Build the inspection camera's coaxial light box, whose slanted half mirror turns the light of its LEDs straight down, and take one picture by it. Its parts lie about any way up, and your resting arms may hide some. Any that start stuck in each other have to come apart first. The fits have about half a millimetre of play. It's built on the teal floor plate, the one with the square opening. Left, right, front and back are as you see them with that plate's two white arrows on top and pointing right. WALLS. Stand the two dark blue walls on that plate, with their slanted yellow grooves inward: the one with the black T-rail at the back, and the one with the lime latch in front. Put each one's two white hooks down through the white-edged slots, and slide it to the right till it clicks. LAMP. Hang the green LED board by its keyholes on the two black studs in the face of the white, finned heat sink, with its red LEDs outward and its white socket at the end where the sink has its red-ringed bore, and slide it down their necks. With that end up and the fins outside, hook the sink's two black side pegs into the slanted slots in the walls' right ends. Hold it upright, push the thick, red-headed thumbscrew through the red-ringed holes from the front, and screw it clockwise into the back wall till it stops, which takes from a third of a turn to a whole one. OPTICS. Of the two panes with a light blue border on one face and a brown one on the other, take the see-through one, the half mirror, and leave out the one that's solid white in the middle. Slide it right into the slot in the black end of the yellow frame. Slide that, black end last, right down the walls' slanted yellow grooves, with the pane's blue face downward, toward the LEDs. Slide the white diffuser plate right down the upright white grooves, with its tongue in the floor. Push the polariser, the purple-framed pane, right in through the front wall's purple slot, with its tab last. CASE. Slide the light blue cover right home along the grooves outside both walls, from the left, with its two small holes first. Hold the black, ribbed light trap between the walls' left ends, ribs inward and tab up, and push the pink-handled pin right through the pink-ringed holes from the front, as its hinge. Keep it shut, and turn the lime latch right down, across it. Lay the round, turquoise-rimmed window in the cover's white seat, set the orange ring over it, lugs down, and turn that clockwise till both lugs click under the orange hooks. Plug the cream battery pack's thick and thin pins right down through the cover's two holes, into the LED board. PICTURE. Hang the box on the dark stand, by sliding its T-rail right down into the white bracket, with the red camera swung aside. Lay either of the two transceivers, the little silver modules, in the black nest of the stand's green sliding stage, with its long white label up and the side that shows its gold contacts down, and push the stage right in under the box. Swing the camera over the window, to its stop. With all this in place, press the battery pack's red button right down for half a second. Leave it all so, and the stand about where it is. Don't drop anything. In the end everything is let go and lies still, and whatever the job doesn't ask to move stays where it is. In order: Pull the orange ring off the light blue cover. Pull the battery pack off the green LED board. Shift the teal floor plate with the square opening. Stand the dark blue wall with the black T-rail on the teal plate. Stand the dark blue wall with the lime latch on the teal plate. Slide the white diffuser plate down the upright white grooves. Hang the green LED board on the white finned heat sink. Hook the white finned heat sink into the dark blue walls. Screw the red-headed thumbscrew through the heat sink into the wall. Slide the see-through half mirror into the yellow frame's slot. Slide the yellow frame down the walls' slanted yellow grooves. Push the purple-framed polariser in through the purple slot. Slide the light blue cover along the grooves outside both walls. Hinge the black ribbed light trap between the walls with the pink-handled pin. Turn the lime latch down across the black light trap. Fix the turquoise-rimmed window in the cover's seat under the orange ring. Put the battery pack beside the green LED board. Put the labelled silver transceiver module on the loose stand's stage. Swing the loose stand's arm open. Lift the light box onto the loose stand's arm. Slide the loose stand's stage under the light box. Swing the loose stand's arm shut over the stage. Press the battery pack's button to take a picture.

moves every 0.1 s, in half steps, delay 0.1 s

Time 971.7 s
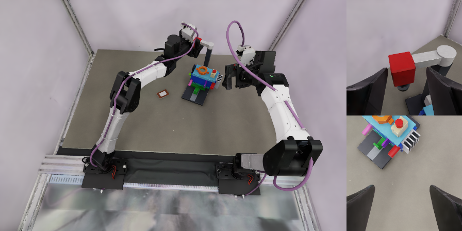C561 R569659384476564573596504529086 L534658446569498573573499431062

L504534502494502506500
L506532500494502504500
L506530500494502504500
L504530502494500504500
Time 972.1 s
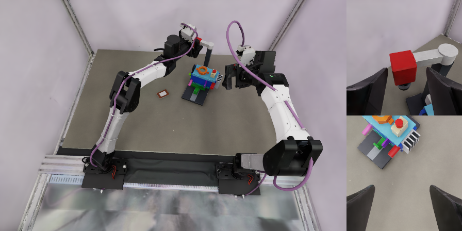C561 R569659384476564573596504529086 L535658446569498572572499431062

L504528502494500504500
L504526502
L504522502
L502516502
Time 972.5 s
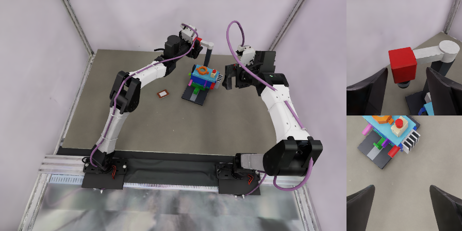C561 R569659384476564573596504529086 L535661446569501572572499431062

L502506502
L502494500
L500490500
L500488500
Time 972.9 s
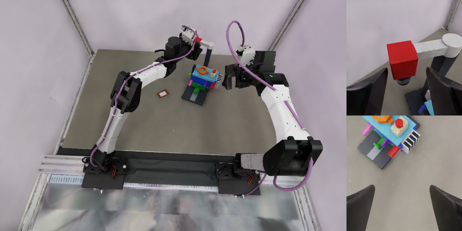C561 R569659384476564573596504529086 L535663446569502572572499431062

L500488500
L500488500
L500488500
L500488500
L500488500
L500490500
L502490504
L504490508
L507492512
L507504514
L507520514
L507528514
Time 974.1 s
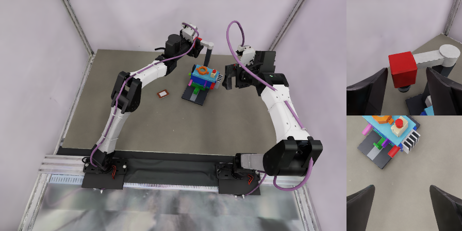C561 R569659384476564573596504529086 L536660448570499572572499430062

L507522516
L505520516
L505516516
L503514516
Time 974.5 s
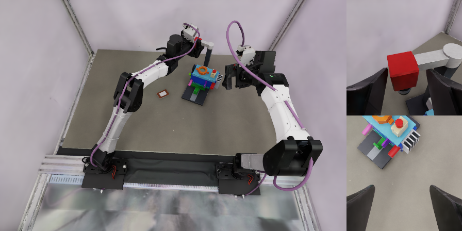C561 R569659384476564573596504529086 L537662449570501572572499430062

L501510512
L498506510
L496502506
L494502506
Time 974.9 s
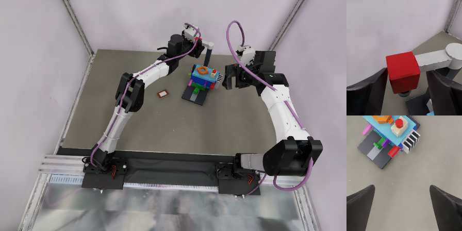C561 R569659384476564573596504529086 L538663450570501571571499430062

L494502506
L496502506
L496502506
L496502506
L494502504
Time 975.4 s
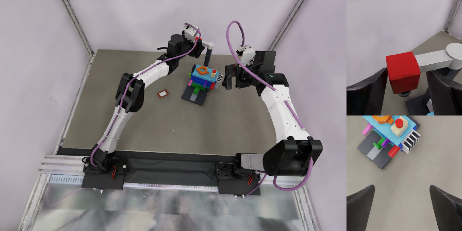C561 R569659384476564573596504529086 L538663450570502571571499430062

L494500504
L496500504
L496500502
hold
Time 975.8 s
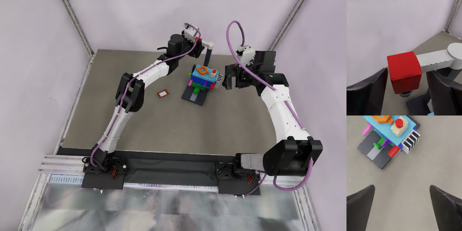C561 R569659384476564573596504529086 L538663451570502571571499430062

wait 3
L500500500502500500495
L500500500502500500495
L500500500502500500495
L500500502502498500495
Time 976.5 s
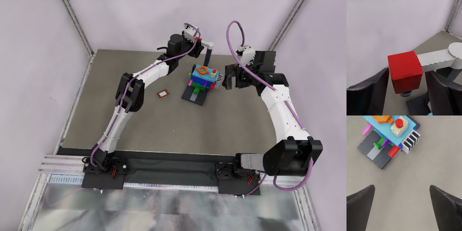C561 R569659384476564573596504529086 L538663451570502571571499430058

L500498500502498500495
L498498502502498500495
L498498502502498500495
L500498500502500500495
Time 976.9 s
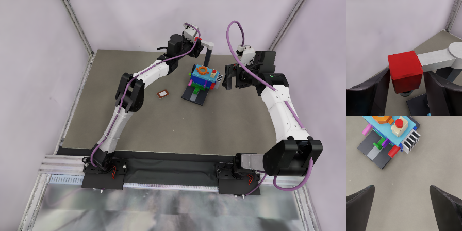C561 R569659384476564573596504529086 L538663451570502572572499430051

L500498500502500500495
L500496500500500498495
L500496500500500498495
L500496500500500500495
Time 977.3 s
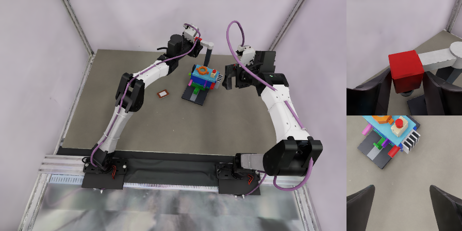C561 R569659384476564573596504529086 L537664451570502572572499430045

L500496500500500500495
L502496498500500498495
L502496498500502498495
L504496498500502498495
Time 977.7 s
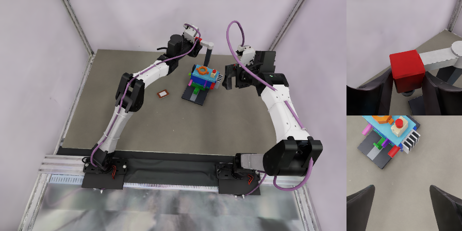C561 R569659384476564573596504529086 L537664451569502572572501431042

L502496498500502498495
L504496498500502498495
L504496498500502498509
L502496498
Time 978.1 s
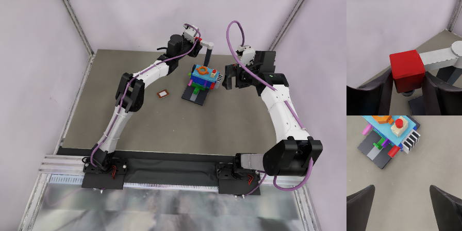C561 R569659384476564573596504529086 L537664451569502572572501431042

L502496498
L502496498
L502496498
L502496498
L502496498
L502496498
L502496498
L502496498
L502496500
hold
L502496500
L500494498
L500492496
L498492494
L498490492500502498500
L495488488
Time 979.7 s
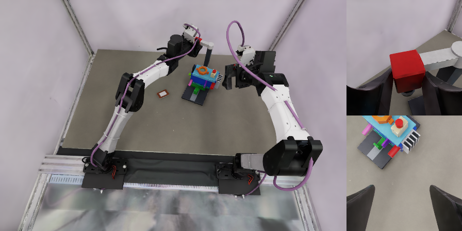C561 R569659384476564573596504529086 L537664451569501572572500431042

L495486486500504502500
L493484484498506502500
L493484480498506506500
L491482478496506506500
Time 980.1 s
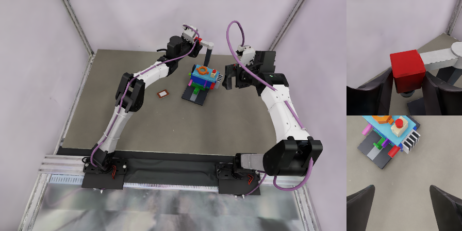C561 R569659384476564573596504529086 L537664451569498572572499431042

L491480476496508506500
L491482474494508508500
L491482472496508508500
L491482470496508508500
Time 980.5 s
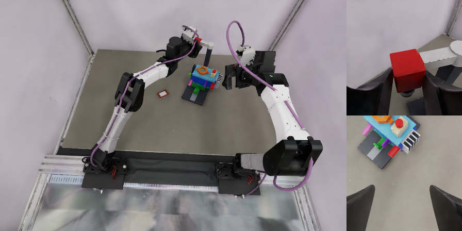C561 R569659384476564573596504529086 L537664450569497572572498431043

L491482470496510508509
L493480470496510508500
L494480468496510508500
L494480468496510508500
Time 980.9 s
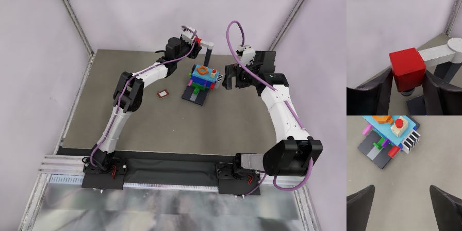C561 R569659384476564573596504529086 L536664449570497572571498430045

L494480466496510508500
L496480466496510508509
L496480464496512508500
L498480464496512508500
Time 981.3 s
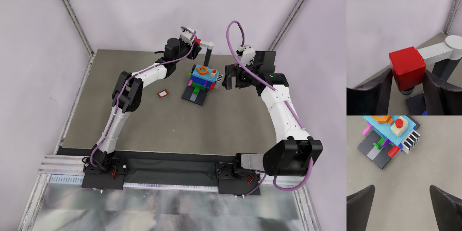C561 R569659384476564573596504529086 L535664447570498571571498430046

L498480464496512508500
L500480464496512508500
L502480462496512508500
L502480460496512508500
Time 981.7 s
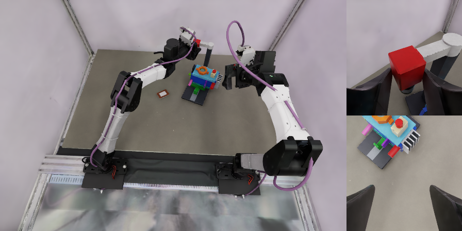C561 R569659384476564573596504529086 L535664446571498571571498429047

L504480460496512508509
L504480458496512508500
L506480458498514508500
L506480462498512506500
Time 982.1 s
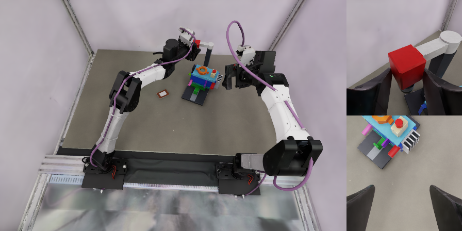C561 R569659384476564573596504529086 L534664445571499570570498429048

L506480466498512506500
L508480468498512506500
L508480468498512508500
L508480468498512508500
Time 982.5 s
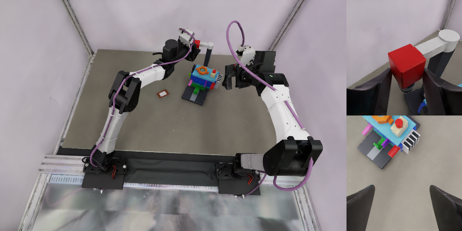C561 R569659384476564573596504529086 L534664444572498570570498428048

L507480472498510508500
L507480478498508506500
L509482484502508504500
L509482488504506502500
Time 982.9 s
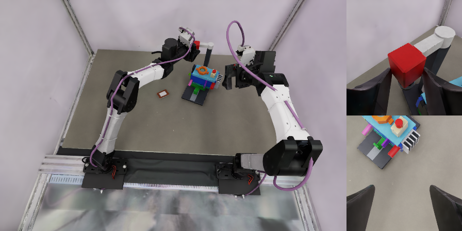C561 R569659384476564573596504529086 L533664442573503568568498427048

L510482492506504500500
L510482494506504498500
L510482494506504498500
L510482494506504496500
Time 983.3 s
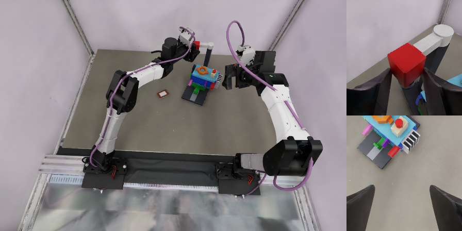C561 R569659384476564573596504529086 L533664442574504568568499426048

L510482494506504496500
L510484494506504496500
L510482494506502496500
L508484496504502496500
L508484496504502496500
L508484496504502496500
L508484496504502496500
L508484496504502496500
L508484496504502498500
L508484496504502498500
L508484496
L506484496
L506486496
L506486496
L506486498
L506486498
L506486498
L506486498
L506486498
L506486498
L504486498
L504488498
L504488498
L504488498
L504488498
L504488498
L504488498
L504488498504502498516
L504488498504502498516
L500500500500498498512
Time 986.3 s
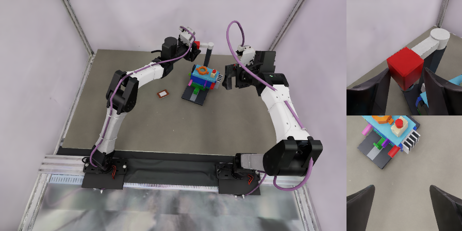C561 R569659384476564573596504529086 L536656440577496564564502423064

L484546511486492507500
L475584523479488513500
L451628556467476520500
L436652577463470524500
